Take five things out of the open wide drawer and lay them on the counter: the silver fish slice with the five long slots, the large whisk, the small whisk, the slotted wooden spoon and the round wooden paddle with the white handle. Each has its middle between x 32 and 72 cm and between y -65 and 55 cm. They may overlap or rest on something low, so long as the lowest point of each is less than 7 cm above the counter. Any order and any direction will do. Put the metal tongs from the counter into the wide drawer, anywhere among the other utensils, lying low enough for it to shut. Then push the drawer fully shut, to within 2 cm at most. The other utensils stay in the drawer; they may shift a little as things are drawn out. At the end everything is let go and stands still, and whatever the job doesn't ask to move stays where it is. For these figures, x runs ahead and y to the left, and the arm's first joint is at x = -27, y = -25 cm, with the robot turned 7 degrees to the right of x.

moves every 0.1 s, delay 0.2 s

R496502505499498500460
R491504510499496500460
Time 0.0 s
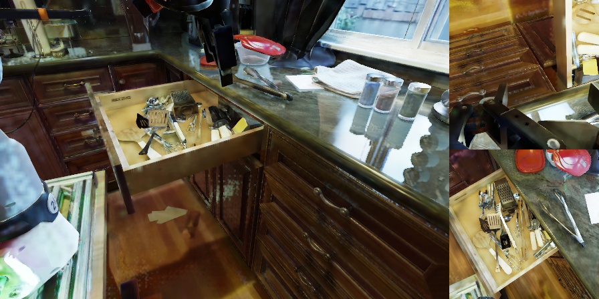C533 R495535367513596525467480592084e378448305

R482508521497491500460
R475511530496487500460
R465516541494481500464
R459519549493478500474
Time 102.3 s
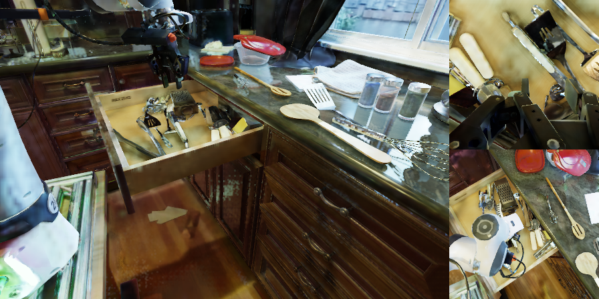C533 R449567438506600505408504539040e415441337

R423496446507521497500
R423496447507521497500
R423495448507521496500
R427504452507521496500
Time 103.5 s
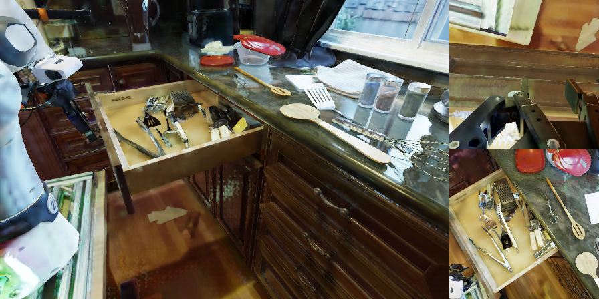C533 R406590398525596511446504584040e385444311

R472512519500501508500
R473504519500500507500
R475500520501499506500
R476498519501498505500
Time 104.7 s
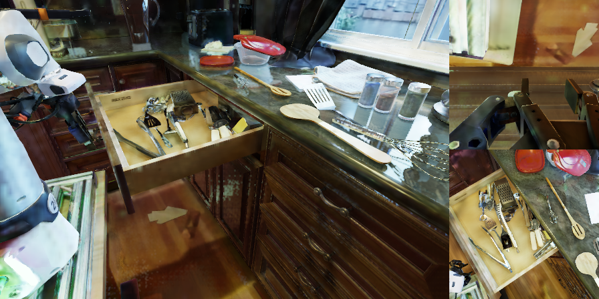C533 R399596403518598511449500586040e388443327

R502500498
R502499498
R502499498
R502499498
R502499498
R502499498
R502499499
R502499499
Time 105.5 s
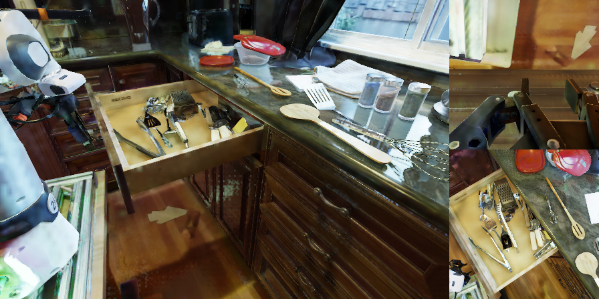C533 R399597402517598510449500586040e388443328

R502499500
R502499500
hold
hold
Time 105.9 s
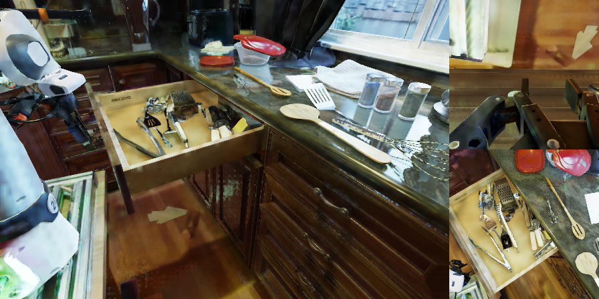C533 R399596402518598510448501586040e388443327

hold
hold
hold
hold
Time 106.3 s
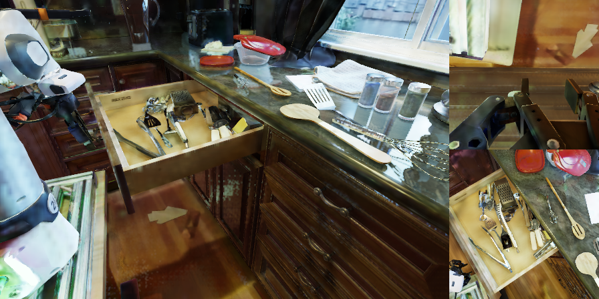C533 R399596402519598510448501586040e388443327

R502500501
R504500503
R510501506
R515501509
R522501514
R525501519
R529501525
R531501528501499503500
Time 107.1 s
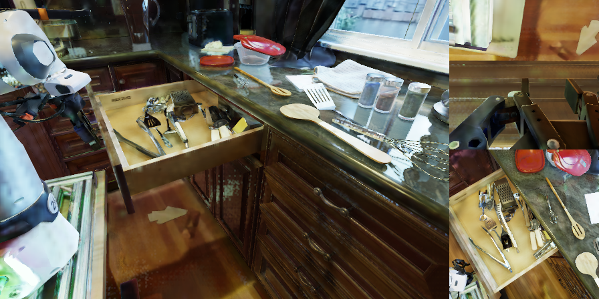C533 R405596403521597509450502586040e388443330

R540500533502499503500
R547500537503500502500
R553499541505500499500
R557499544507500496500
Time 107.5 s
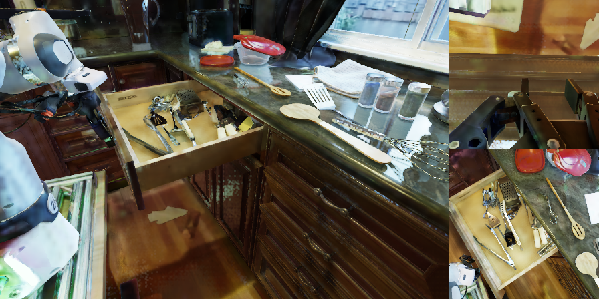C533 R415597409522597509449504586040e390444337

R561498547509499492500
R565497549510498489500
R570496552511498486500
R573496553511498484500
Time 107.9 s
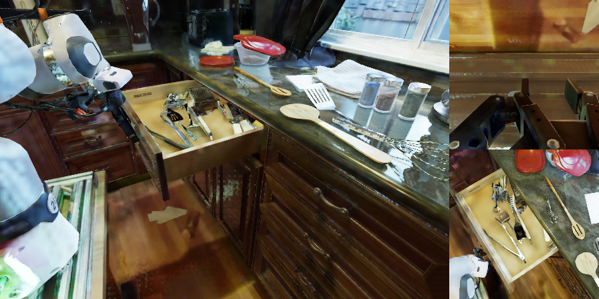C533 R430598418526596513450502587040e391447349

R576496555511498483500
R578496556511498482500
R578495556511497482500
R578495557511497483500
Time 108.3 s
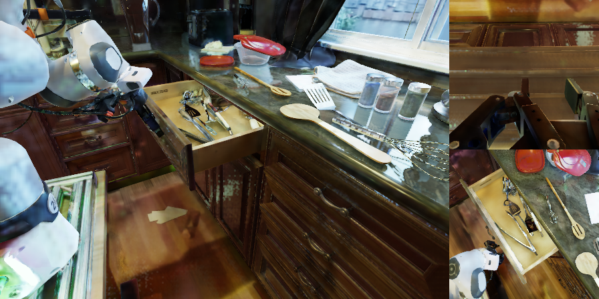C533 R448599429538590520451501587040e387455362

R577495556511497483500
R575495555511498484500
R571495553511498485500
R567495551511499486500
